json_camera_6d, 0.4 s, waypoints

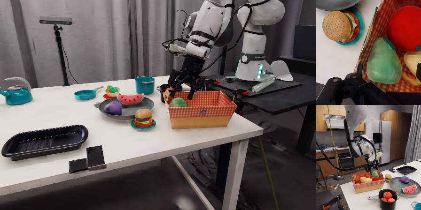R 87 -27 796, -30 90 33, 85 10 52, 80. Camera 392, 0 -93 -38
{"arm": {"position": [0.087, -0.027, 0.796], "rotation": [-0.431, -0.434, 0.791, 0.850, 0.098, 0.517], "gripper": 0.080}}

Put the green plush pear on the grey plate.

{"arm": {"position": [0.082, -0.005, 0.793], "rotation": [-0.432, -0.413, 0.802, 0.850, 0.111, 0.515], "gripper": 0.079}}
